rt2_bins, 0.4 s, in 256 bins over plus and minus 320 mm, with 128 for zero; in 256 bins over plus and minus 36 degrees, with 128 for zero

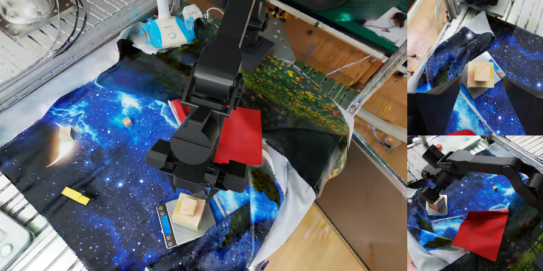R 536 196 141, 48 18 -86, 35 -94 0, 63. Camera 654 298 653, -40 -28 -87, -61 79 3

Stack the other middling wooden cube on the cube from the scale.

0 130 123 127 128 129 119 70
